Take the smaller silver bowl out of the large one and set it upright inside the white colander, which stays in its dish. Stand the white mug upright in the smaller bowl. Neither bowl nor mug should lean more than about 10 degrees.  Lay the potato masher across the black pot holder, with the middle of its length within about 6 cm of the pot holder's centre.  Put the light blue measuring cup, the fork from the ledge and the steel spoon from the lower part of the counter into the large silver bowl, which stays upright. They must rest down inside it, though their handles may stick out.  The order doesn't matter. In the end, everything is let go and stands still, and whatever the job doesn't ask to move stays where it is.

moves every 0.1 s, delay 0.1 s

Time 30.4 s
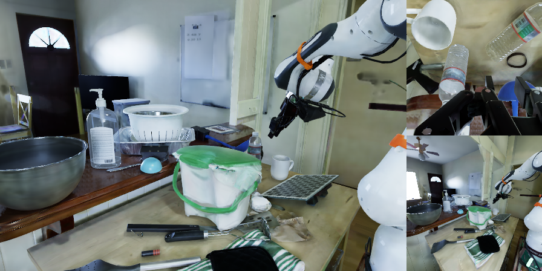C516 R576577506469588536424500434032e607479373

R528527520502508500500
R529531522501508500500
R524535524501507500500
R518535524501506499500
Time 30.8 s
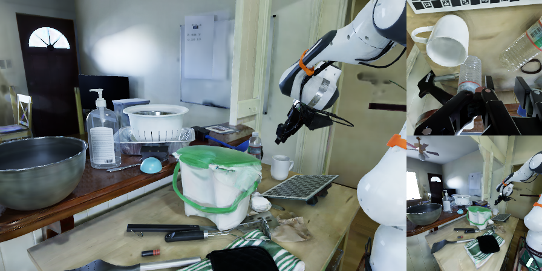C516 R584585508470588537420498440032e606480378

R510530524502504498500
R506524524502503498500
R502518524503502498500
R499513524503501498500
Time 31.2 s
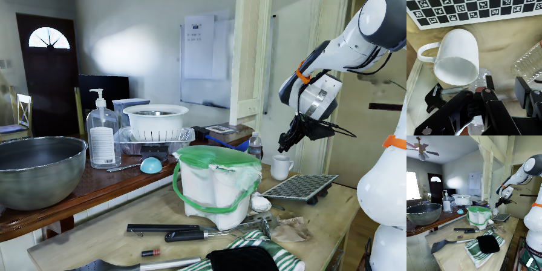C516 R587593511471588538418497444032e604481384

R497510522503501498500
R496509521503500498500
R496508520503500498500
R496508519502500498500
